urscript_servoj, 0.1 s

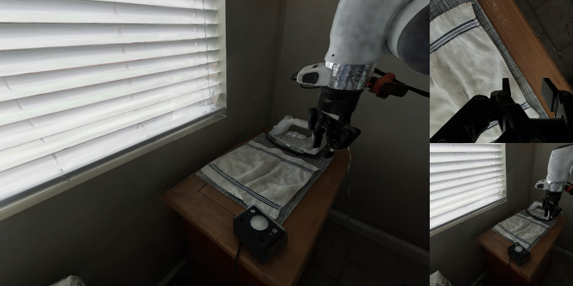R joints -6 13 3 -148 -21 163 -35, 449 -23 170, 3 -9 -100, -79 61 -8, 42. Camera 388 475 434, 57 -66 -49, -77 -63 -4
servoj([-0.1048, 0.2346, 0.0452, -2.5744, -0.3633, 2.8472, -0.6097])
rq_move(134)

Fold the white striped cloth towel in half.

servoj([-0.1585, 0.4328, 0.0529, -2.4636, -0.4068, 2.9417, -0.7800])
rq_move(152)
